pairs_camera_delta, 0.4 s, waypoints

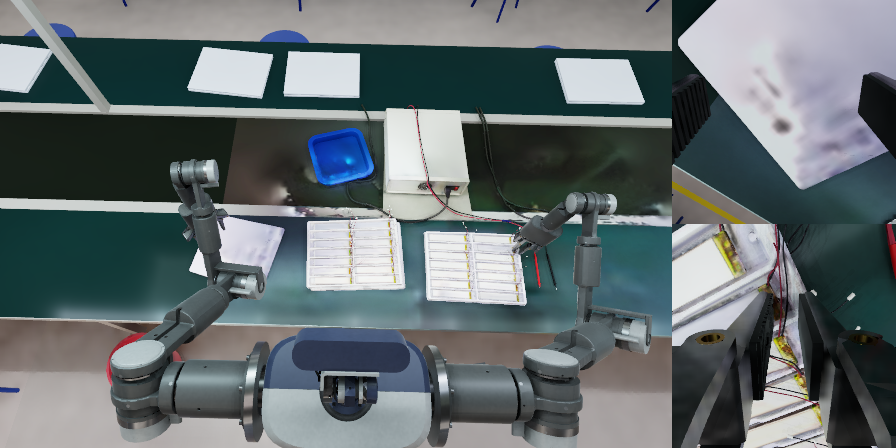R 622 86 1316, -1 42 91, 87 45 -20, 14. L -395 36 1229, -4 47 88, 77 -55 32, 75. Camera 1275, 1 -42 -91

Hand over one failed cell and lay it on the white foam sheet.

R: position x=+0 y=+2 z=+5 rotation rx=-0.1 ry=-0.2 rz=-0.2 | L: position x=+0 y=+0 z=+0
